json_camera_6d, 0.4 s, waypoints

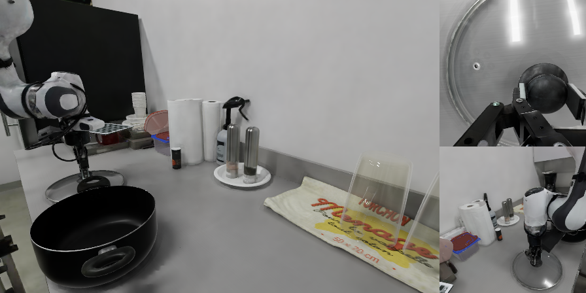R -483 97 807, -2 95 31, -60 -25 76, 47. Camera 402, 2 -95 -31
{"arm": {"position": [-0.483, 0.097, 0.807], "rotation": [-0.799, 0.171, -0.576, -0.601, -0.255, 0.758], "gripper": 0.047}}

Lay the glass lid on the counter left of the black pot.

{"arm": {"position": [-0.480, 0.099, 0.807], "rotation": [-0.800, 0.175, -0.574, -0.600, -0.252, 0.759], "gripper": 0.006}}
